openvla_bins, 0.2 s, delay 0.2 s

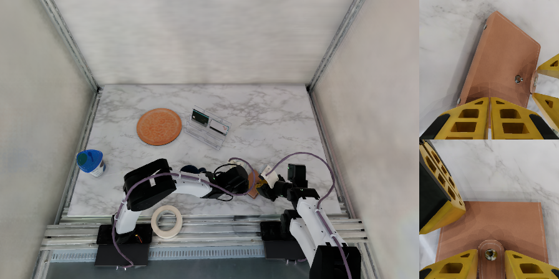R 205 184 976, -57 -1 82, 63 -65 43, 21. L 148 188 985, 60 12 79, 80 -2 -60, 0. Camera 970, 2 -51 -86

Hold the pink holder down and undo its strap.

131 129 126 128 128 129 55 128 128 128 127 128 128 0
